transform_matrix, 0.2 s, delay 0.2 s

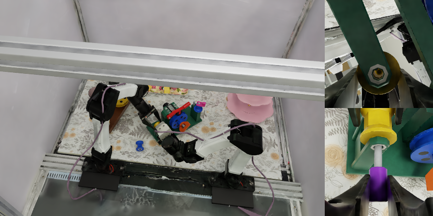R 149 19 109, 80 49 -34, 60 -72 35, 18. L 210 71 110, -28 -65 -70, 60 -69 40, 39. Camera -585 -59 1262, 62 8 -78, 13 -99 0
right matrix: 0.078 0.596 0.799 0.149 0.481 -0.725 0.494 0.019 0.873 0.346 -0.343 0.109; gripper: 0.018
left matrix: 0.752 0.596 -0.282 0.210 0.305 -0.694 -0.652 0.071 -0.584 0.404 -0.704 0.110; gripper: 0.039

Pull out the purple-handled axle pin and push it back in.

right matrix: 0.088 0.597 0.798 0.125 0.506 -0.716 0.480 -0.007 0.858 0.361 -0.365 0.106; gripper: 0.000
left matrix: 0.752 0.596 -0.280 0.210 0.306 -0.693 -0.653 0.071 -0.583 0.406 -0.704 0.110; gripper: 0.000
